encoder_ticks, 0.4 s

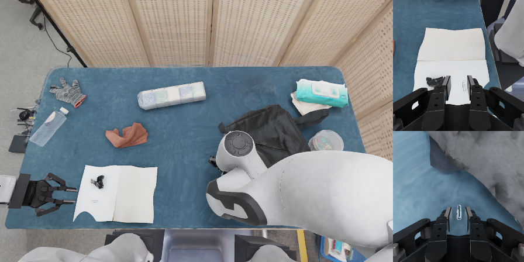R joints 14 5 13 -162 -8 167 6, 322 -78 38, 0 -1 -100, -30 -95 1, 21. L joints -10 7 73 -149 -26 107 125, 180 444 117, 3 -70 -71, -100 -5 0, 26. Camera 157 8 853, 36 4 -93, 7 -100 -1
2209,2111,2194,207,1962,3948,2121,21,1936,2125,2877,348,1748,3265,3475,26

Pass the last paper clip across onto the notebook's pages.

2214,2159,2173,225,1927,3973,2141,21,1934,2122,2878,347,1744,3263,3473,26
